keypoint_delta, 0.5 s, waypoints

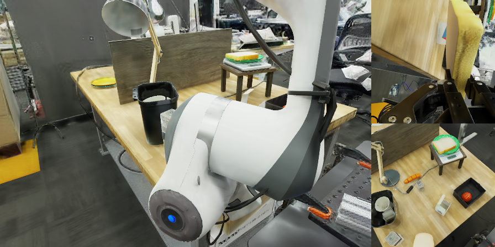R 118 317 472, 40 31 86, 12 -95 29, 18. Camera 420, -2 46 89, 100 4 0

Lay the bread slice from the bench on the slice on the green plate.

R522378580503482505499514495
